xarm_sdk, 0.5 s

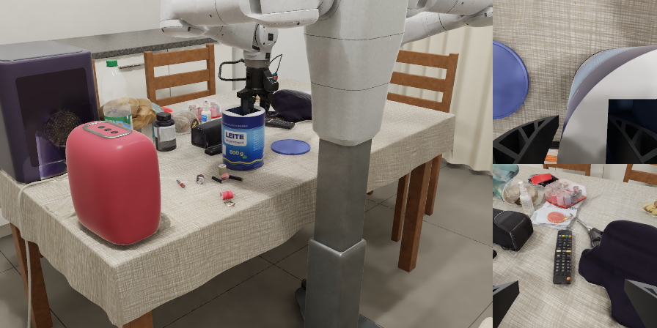R 362 -406 208, 75 33 -58, 40 -92 -1, 89. L 334 -35 130, 0 0 -100, 0 100 0, 47. Camera -684 958 577, 67 -63 -39, -68 -73 0
right.set_servo_cartesian([362.4, -406.4, 208.3, -179.0, -54.8, 22.5])
right.set_gripper_position(845)
left.set_servo_cartesian([334.2, -34.6, 129.6, 179.8, 0.2, -179.9])
left.set_gripper_position(447)

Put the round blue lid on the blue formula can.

right.set_gripper_position(844)
left.set_servo_cartesian([333.4, -34.6, 168.4, 179.8, 0.3, -179.9])
left.set_gripper_position(457)
